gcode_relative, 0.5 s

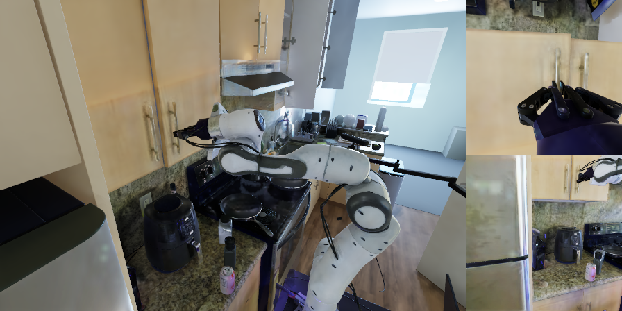R 610 51 722, 96 6 -26, -7 100 0, 13. Camera 24 671 986, 44 -80 -40, -88 -48 0

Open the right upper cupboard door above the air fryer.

G91 G1 X-58.6 Y-16.0 Z0.3 A0.1 B0.1 C4.8 S0.3
